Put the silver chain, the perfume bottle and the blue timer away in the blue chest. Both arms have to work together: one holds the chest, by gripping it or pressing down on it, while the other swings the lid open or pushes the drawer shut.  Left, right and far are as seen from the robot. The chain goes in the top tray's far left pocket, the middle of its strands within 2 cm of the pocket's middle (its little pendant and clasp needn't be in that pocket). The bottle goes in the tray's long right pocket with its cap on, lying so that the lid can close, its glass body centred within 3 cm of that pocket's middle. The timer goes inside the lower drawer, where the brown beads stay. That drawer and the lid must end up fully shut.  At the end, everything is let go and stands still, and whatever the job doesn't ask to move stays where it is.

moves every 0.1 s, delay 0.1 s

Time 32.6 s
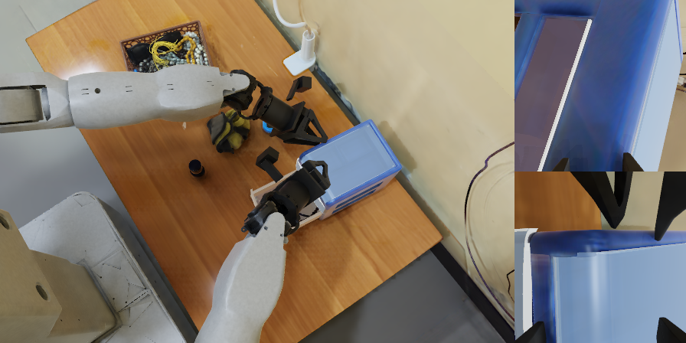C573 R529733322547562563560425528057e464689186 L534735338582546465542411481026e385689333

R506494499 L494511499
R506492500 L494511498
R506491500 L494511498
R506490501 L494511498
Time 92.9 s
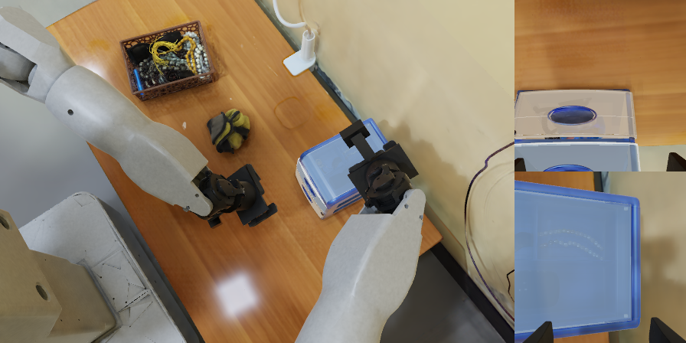C573 R555711321508582557582462544049e499664194 L503744311545586524454499589070e390673357

done
